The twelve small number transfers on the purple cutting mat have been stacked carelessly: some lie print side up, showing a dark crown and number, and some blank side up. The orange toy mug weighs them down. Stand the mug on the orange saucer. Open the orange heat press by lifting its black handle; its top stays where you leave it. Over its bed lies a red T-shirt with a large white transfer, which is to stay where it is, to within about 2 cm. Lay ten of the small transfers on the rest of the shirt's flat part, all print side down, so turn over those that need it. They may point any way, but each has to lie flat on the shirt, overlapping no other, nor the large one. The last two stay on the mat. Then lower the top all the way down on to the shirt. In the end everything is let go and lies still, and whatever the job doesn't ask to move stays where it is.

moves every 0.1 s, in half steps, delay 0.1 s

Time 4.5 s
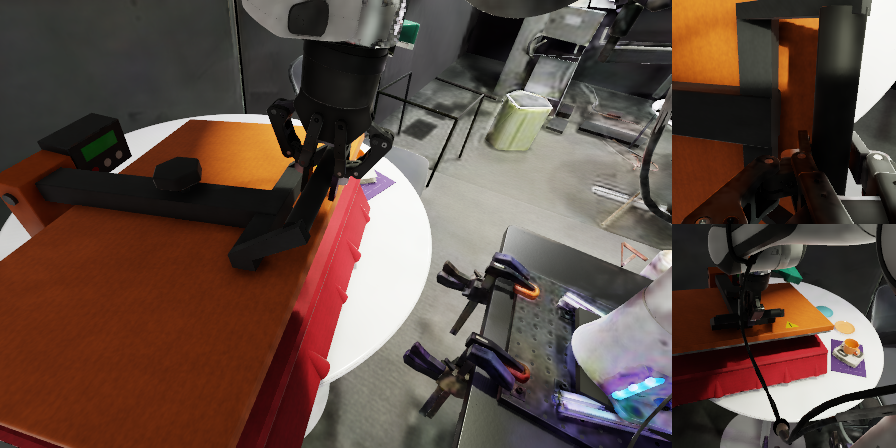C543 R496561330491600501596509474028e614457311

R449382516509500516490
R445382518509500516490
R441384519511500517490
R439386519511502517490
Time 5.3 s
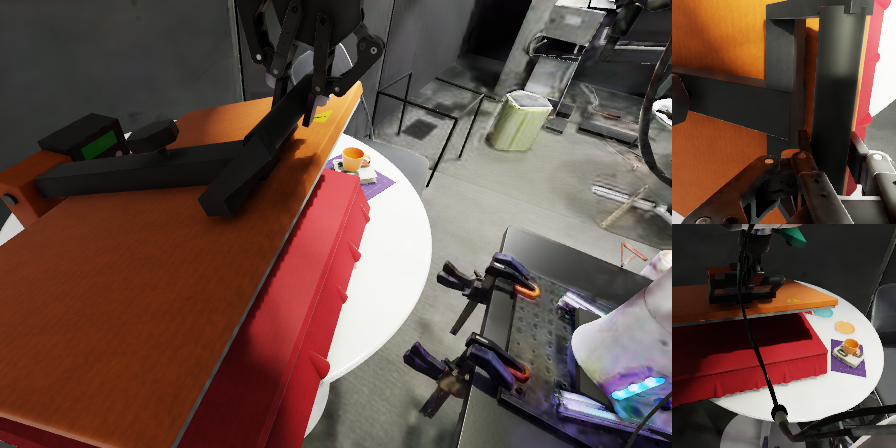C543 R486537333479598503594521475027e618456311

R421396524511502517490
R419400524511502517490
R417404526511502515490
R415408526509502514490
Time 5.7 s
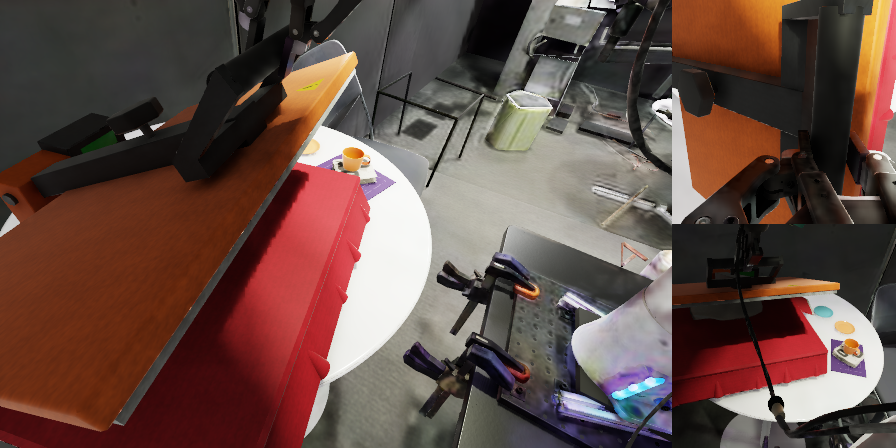C543 R480525335472596505593528475027e616456311

R411410528509502514490
R409412528509502514490
R405414530509502514490
R403418530509502514490
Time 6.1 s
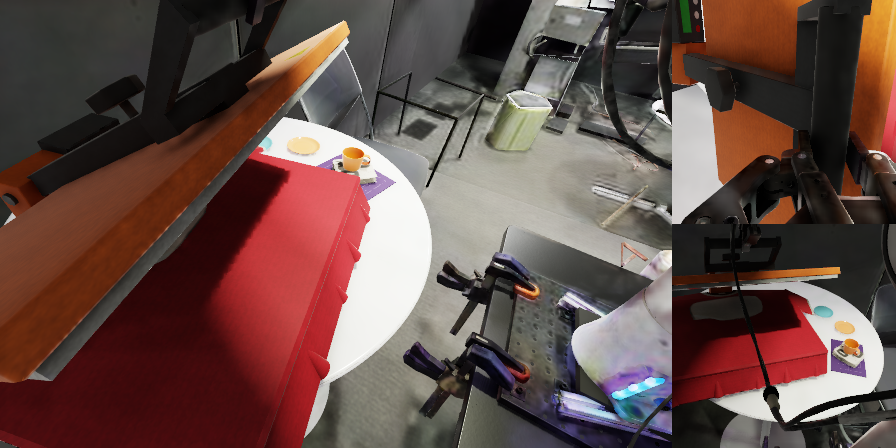C543 R473515337467594507591534476027e613457310

R401422530507502514490
R398426531507502514490
R396428531507502514490
R396432531507502514490
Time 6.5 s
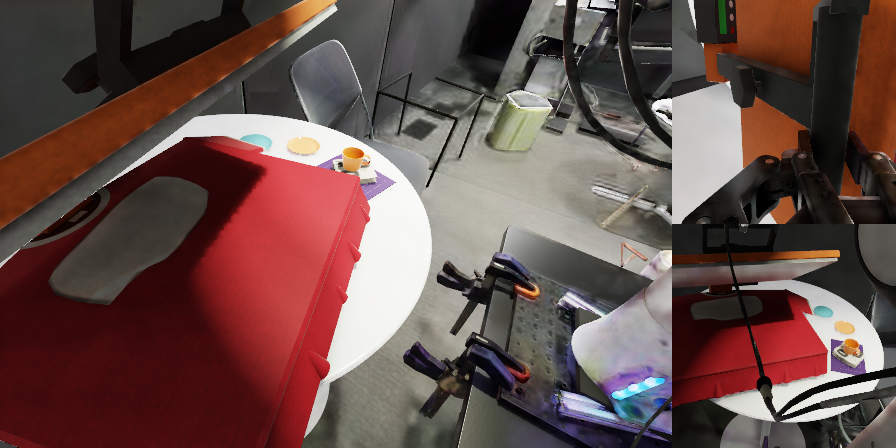C543 R464505339462592509589539477027e607458310

R394436531507502514490
R394440531507502514490
R396446531507502512490
R398452531505502512490
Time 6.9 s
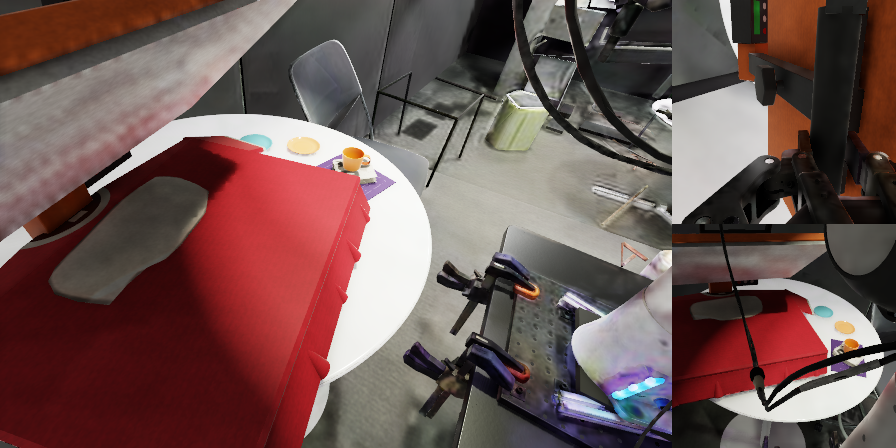C543 R455497341456589510586545477027e600459310

R400456532505502512490
R403460530506502510490
R405466530506504510490
R407470530506504510490
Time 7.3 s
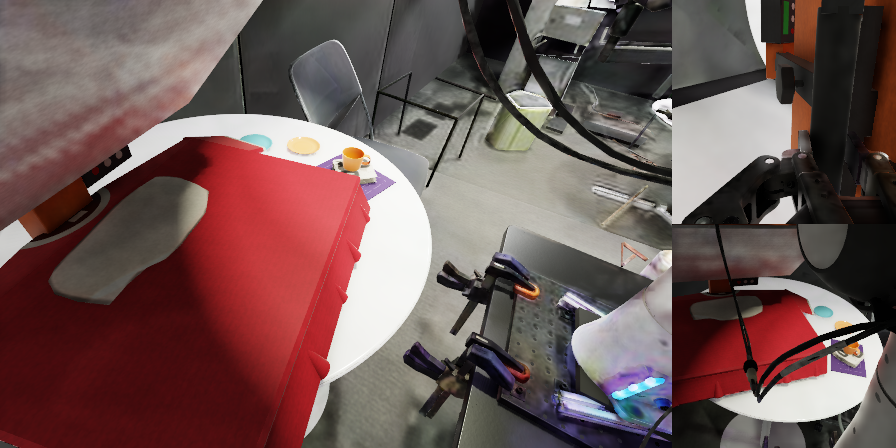C543 R447491343452587511584549478027e593462310

R411474528506502508490
R413476528506502506490
R419482526504502504490
R421484524
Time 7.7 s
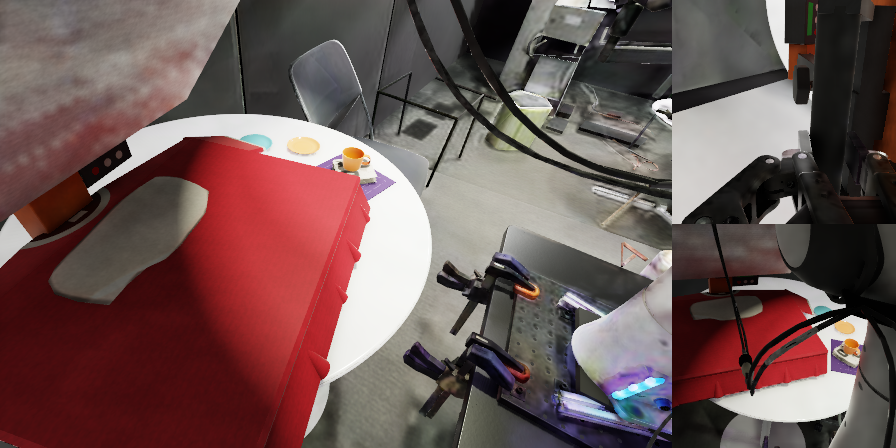C543 R438486346449585512582552478027e585465311

R435494521
R449500518
R467510513504502504490
R486520507506502506490
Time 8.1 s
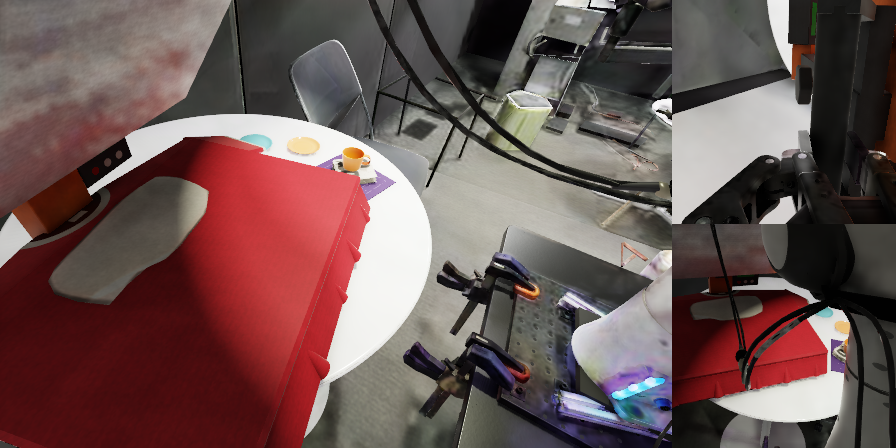C543 R437485346451586512584550478027e581467312

R486520507506502506490
R486520507506502506490
R486520507504502504490
R486520507504502502490
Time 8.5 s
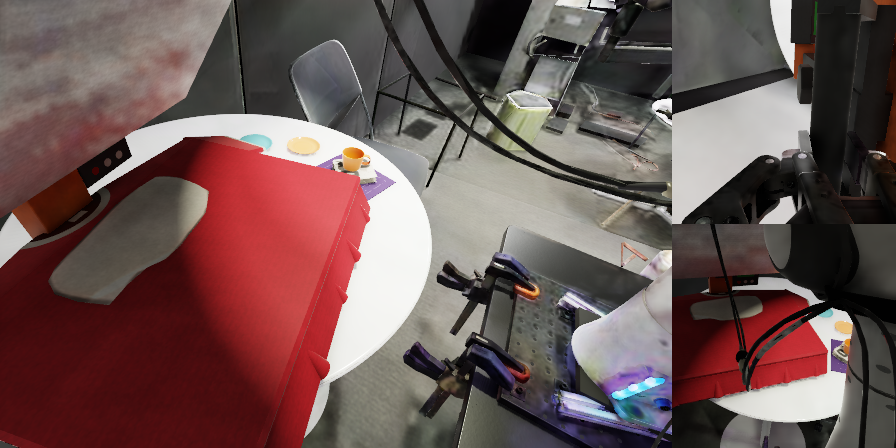C543 R437485346450586512583552478027e582467311

R486520507
R486520507
R486520507
R486520507
R486520507
R486520507
R486520507
R486520507
R486520507
R492512506504502502536
R498504502504502502536
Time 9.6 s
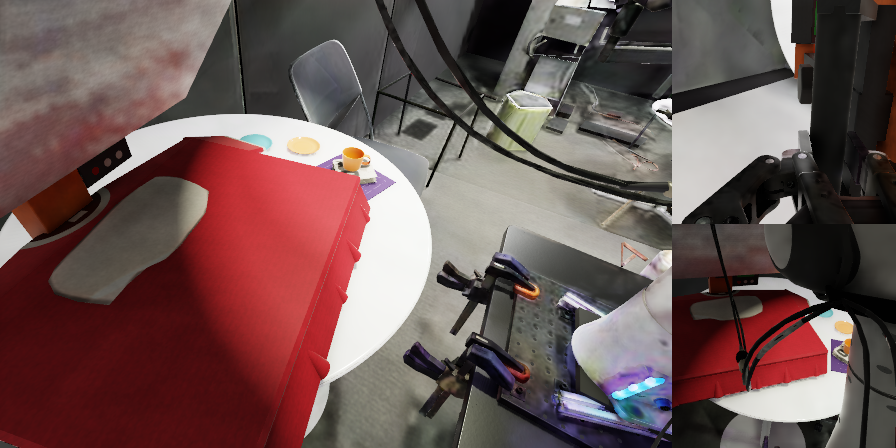C543 R437485346449585512582552478030e582467311

R498504502504502502536
R502504500504504500528
R506504498504504498520
R510502498502504498511
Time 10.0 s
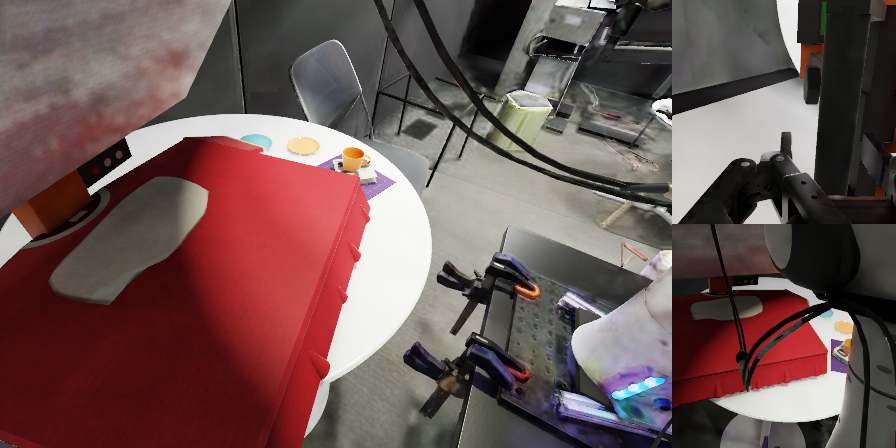C543 R436485346448584512582554479060e582467311

R520488497
R530472495
R552448492
R575432489502504496500
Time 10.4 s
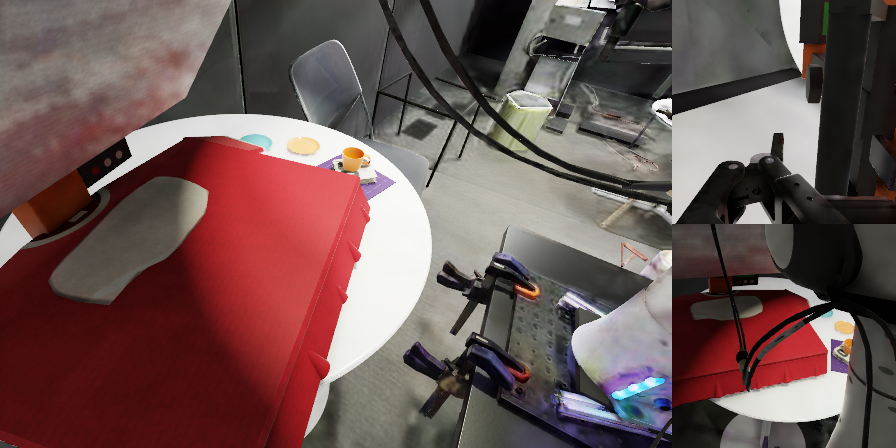C543 R437481346446583512581555479063e584465311

R608444495496516496500
R634466500490528496500
R666498510484540497500
R692522513480546497500
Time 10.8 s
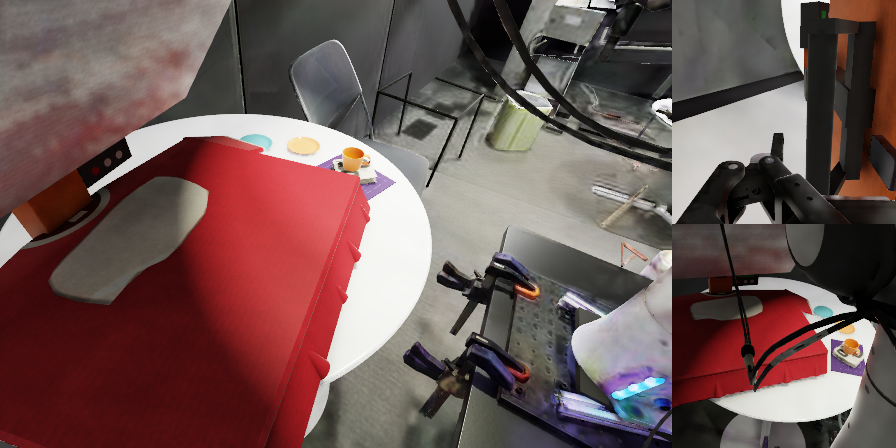C543 R450471348446583515578556471063e596461311

R706534515478550499500
R712540514478550503500
R705550523480554505500
R699560535480556507500
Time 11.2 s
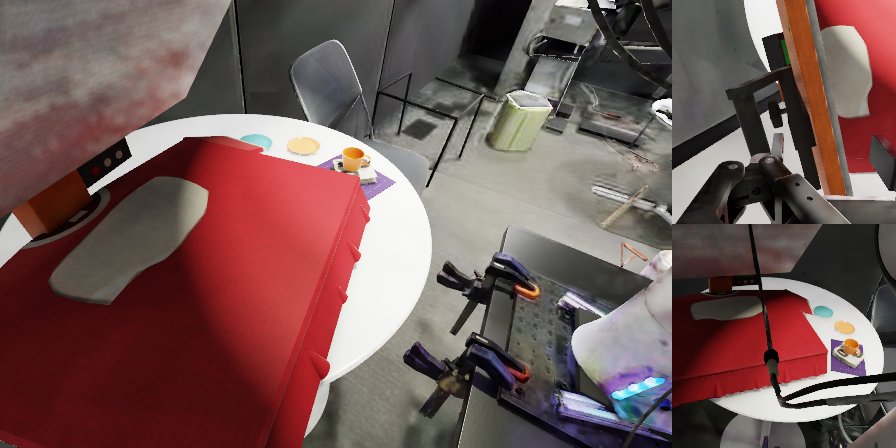C543 R480474353450585518566550444063e622457310

R680580554478562507500
R661594569478566509500
R632610588478570509504
R608620601478572509500
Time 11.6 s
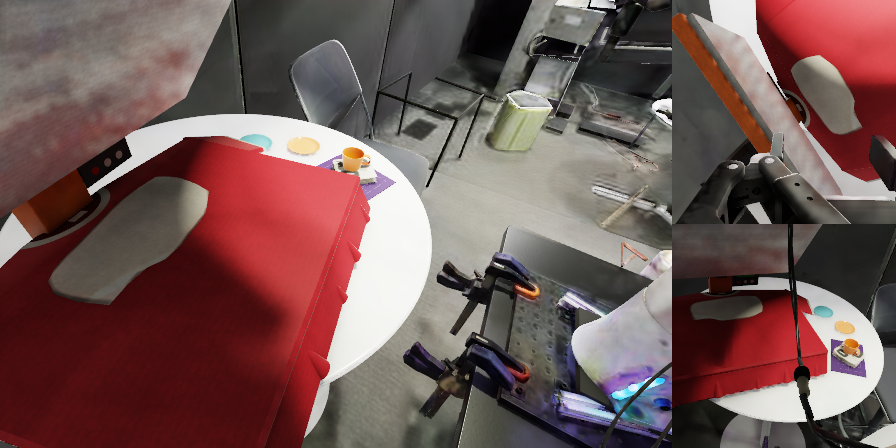C543 R502486365453586521544543421065e640458308

R579628612478570509507
R559630619478568509500
R545630622480566507505
R536626624480566507500
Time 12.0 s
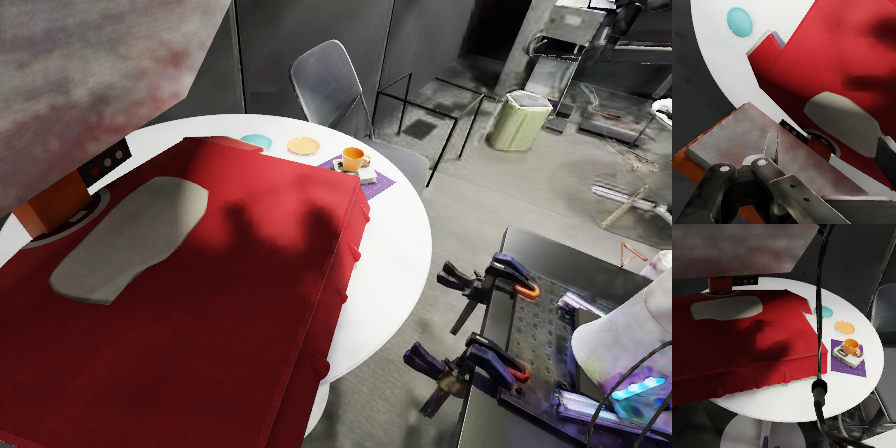C543 R511503381456586524518535408070e643459307

R530624626478566507505
R528624629478566507500
R526624629476566507506
R524624631476566505500
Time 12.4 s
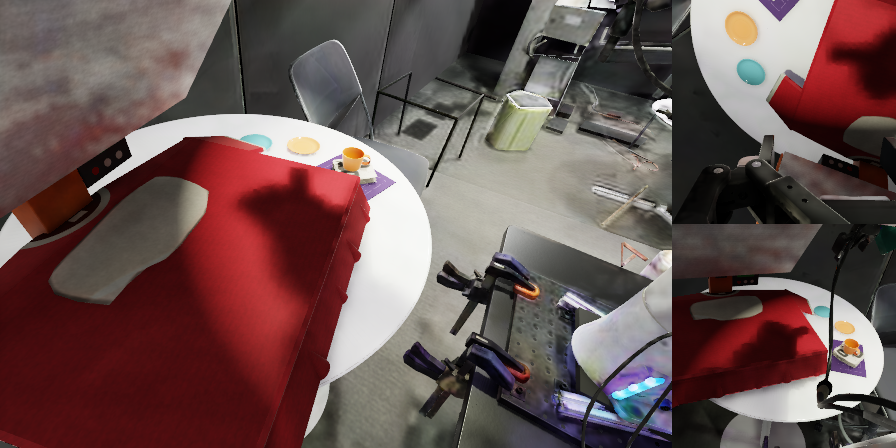C543 R517525402461588527483522404077e634458310

R522626631476564505505
R520628631478564505500
R514634625478566505505
R511638621476568505500
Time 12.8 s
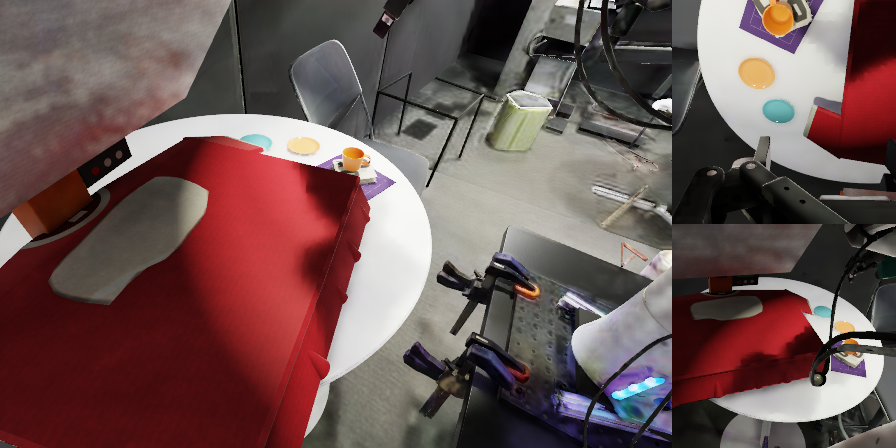C543 R522545419465590526454508412082e620457316

R501648608480558503500
R493656600484546501500
R486666583490530498500
R483672571496516496500
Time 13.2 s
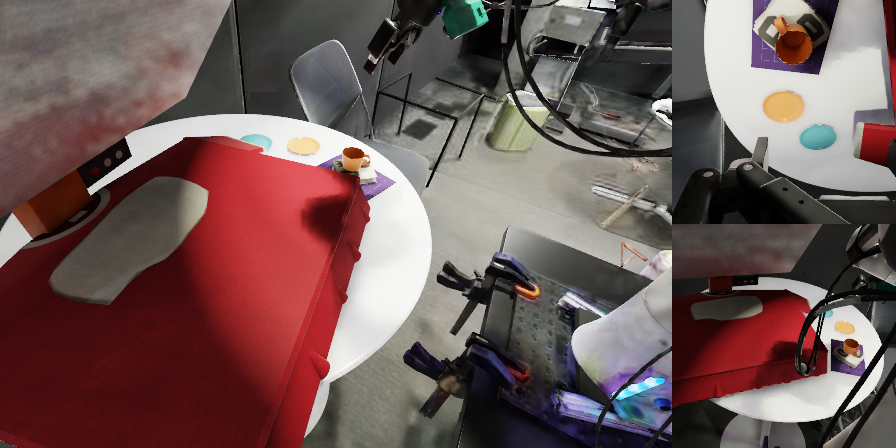C543 R524565430468591526436499423084e605460324

R478672553500506496500
R472670539
R471642527
R469616519
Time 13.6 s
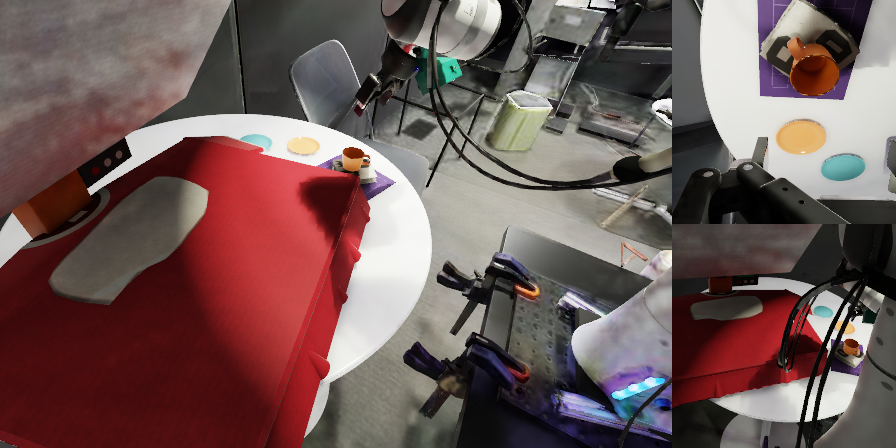C543 R523590435470592527433500425084e589468333

R471580517
R471554513
R475534511
R478524509
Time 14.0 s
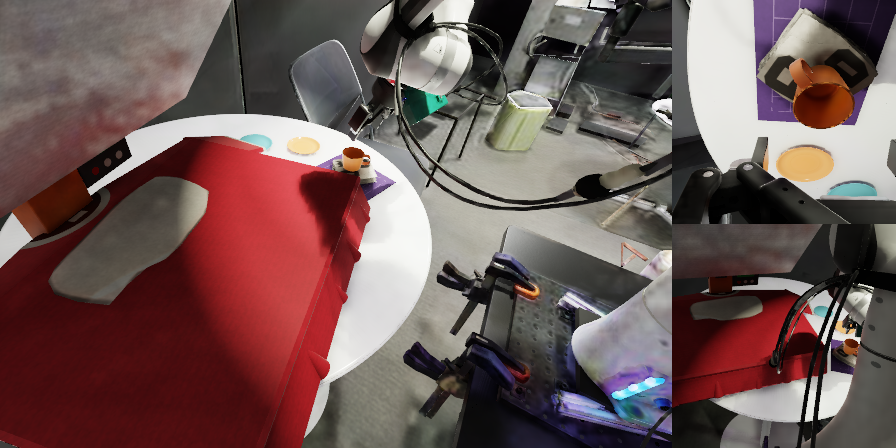C543 R522601436471592527433501425084e582474338

R480516507
R480514505
R480510503
R480508501
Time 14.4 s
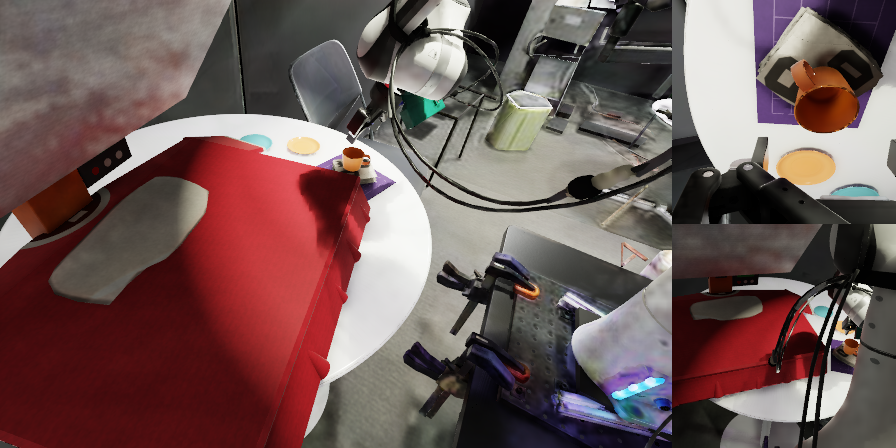C543 R522603437471592528433501425084e581475339

R482506501
R482506501
R484506501
R486506501
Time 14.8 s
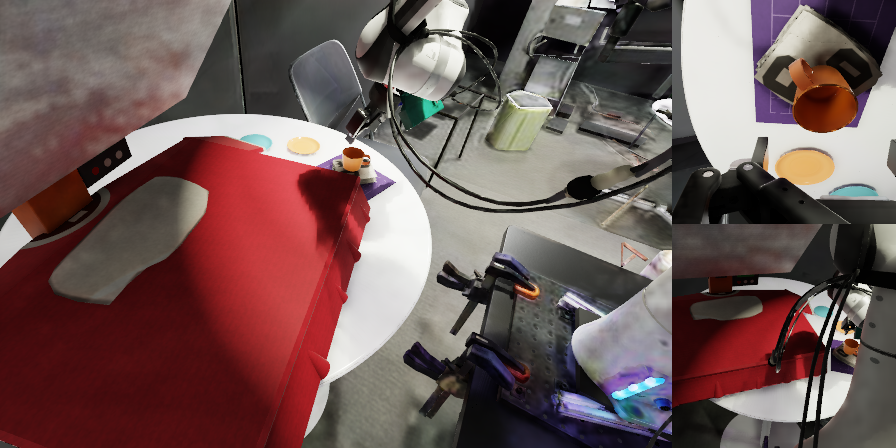C543 R520603437470592527434501425084e581475340

R490504502
R494502500
hold
hold
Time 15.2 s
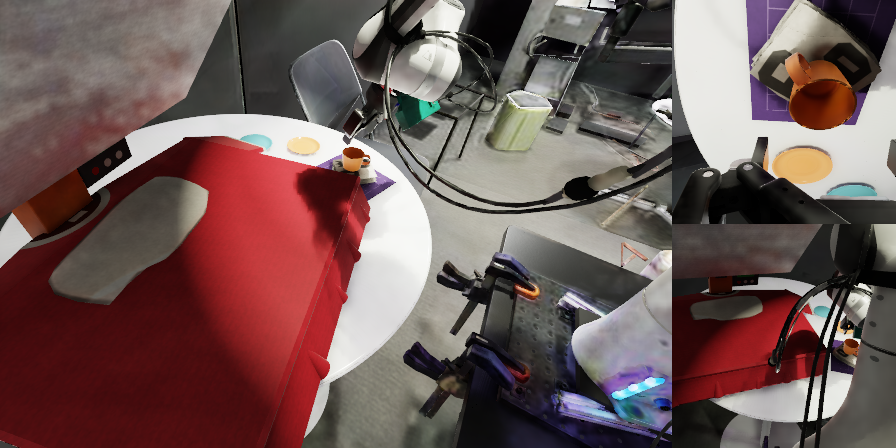C543 R519604437470591527434500425084e581476341

hold
R502500496
R502500496
R502500496
R502500496
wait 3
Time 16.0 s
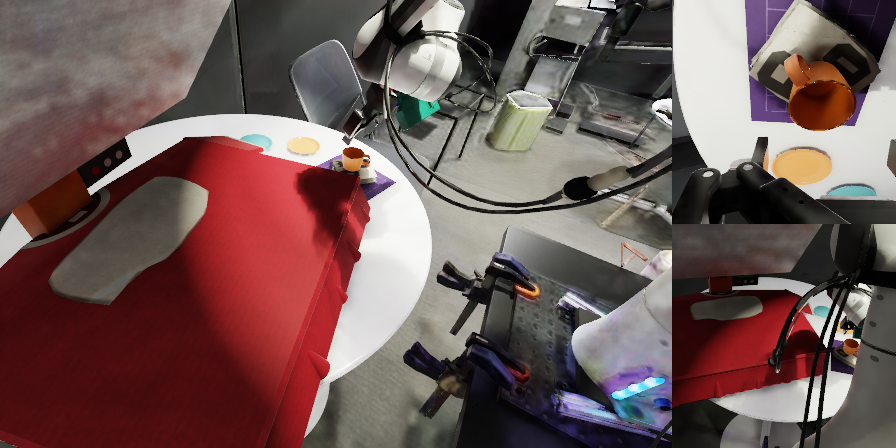C543 R519604437470592526434500425084e581476341

R498514500500494500500
R498530500500486500500
R496558502500482498500
R498580508500482498500
R495584512500488498500
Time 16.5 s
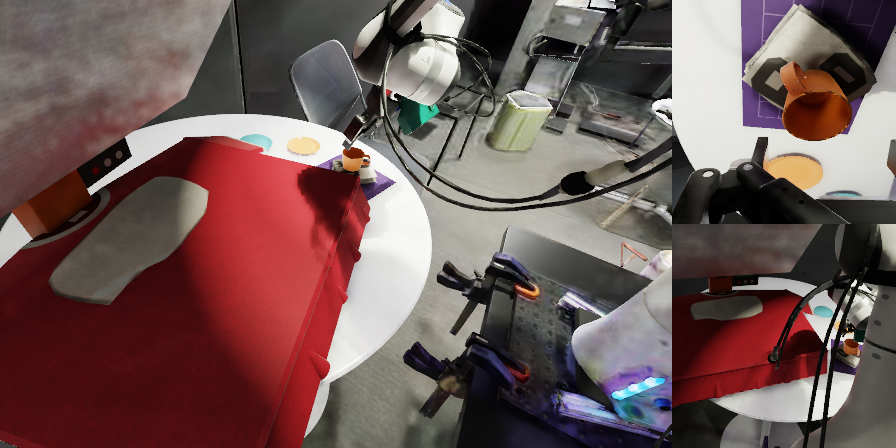C543 R519609435468592523440499420084e581478344

R495580516502494498500
R495560518
R493542518506500500500
R493522516508502500500
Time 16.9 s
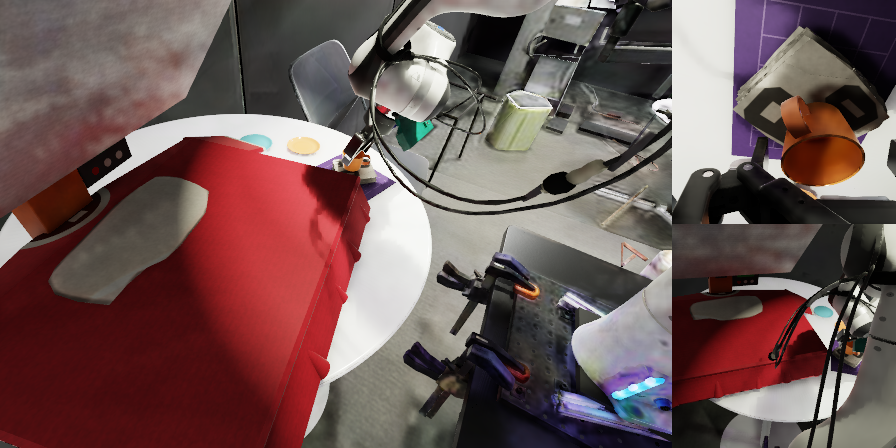C543 R519619435468592520443497418084e580483350

R495510516508502500500
R497504514506502498490
R499502512506502498490
R501502512506502498461
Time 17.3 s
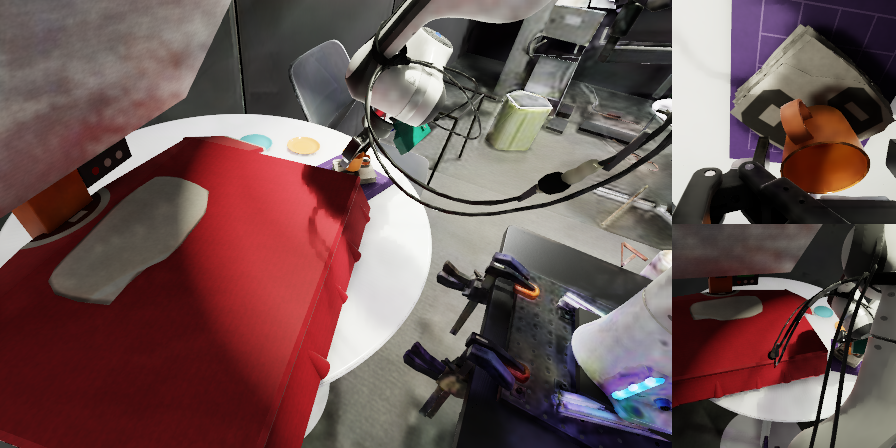C543 R518620436467592521442498418073e579484351

R502502510506502498470
R502502508504502498470
R500502504502500498480
R500502502502500498485
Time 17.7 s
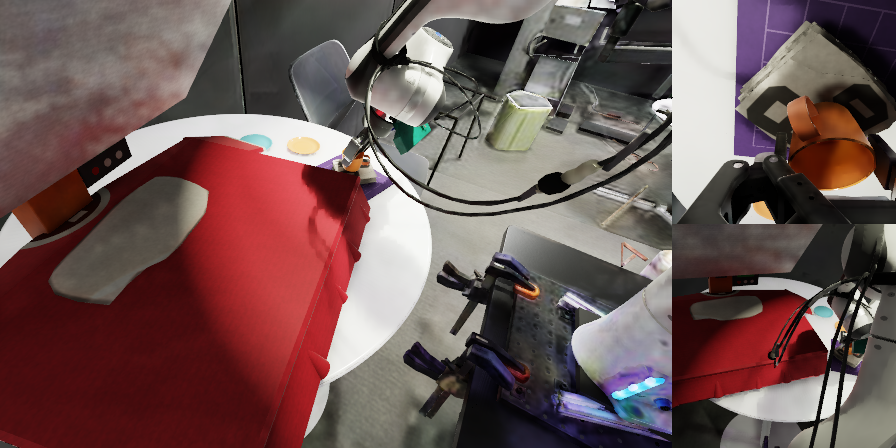C543 R519619437467592522442499419058e579484351

R500502502502500498485
R500502502502500498485
hold
hold
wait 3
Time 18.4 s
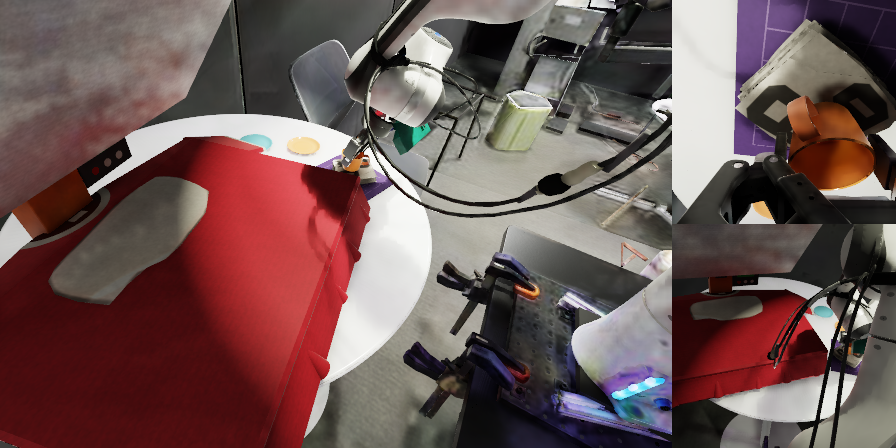C543 R518619437468592523442500418058e579485351

hold
hold
hold
R502484502
R502468500
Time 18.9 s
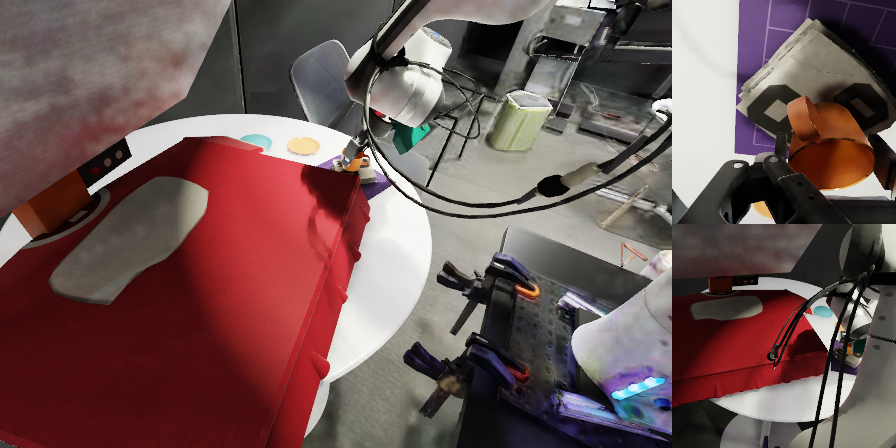C543 R519619437468592523443501418058e579484350

R500446498
R496426494
R480422501
R470426507494500504490
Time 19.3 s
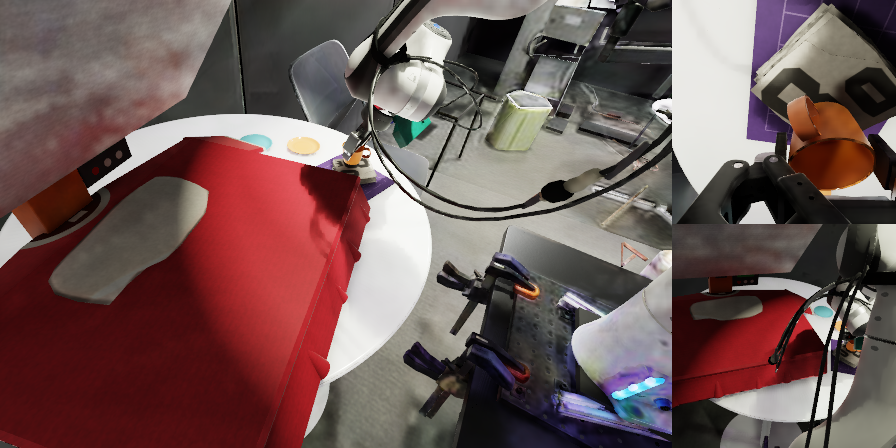C543 R517612441469592526442503418058e578483348

R440448533494500504490
R417472558492500504490
R392490583492502502490
R375508606494502500490
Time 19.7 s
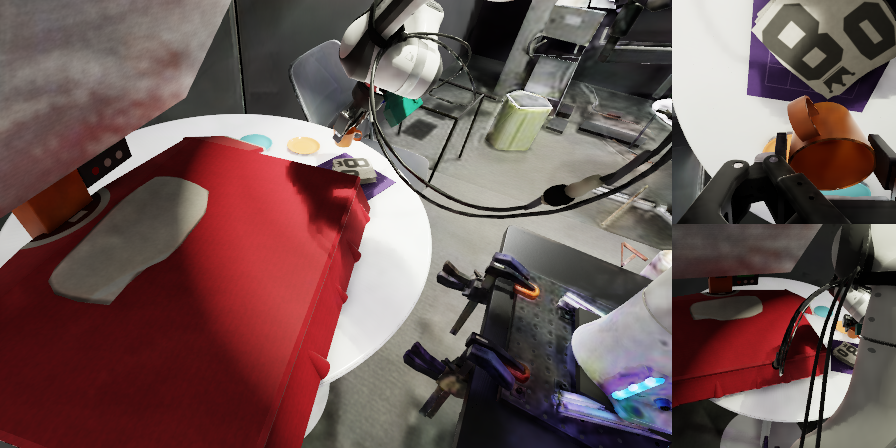C543 R508605447468591524442502418058e575486348

R373524612
R375534612
R402550590
R427560569
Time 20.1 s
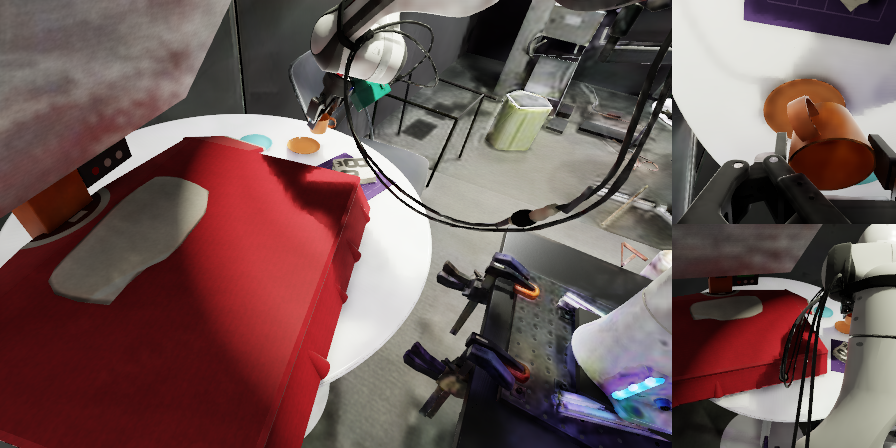C543 R490609462469592525442502418058e568502355

R456558546
R477548531
R489530520
R495516512494500502490
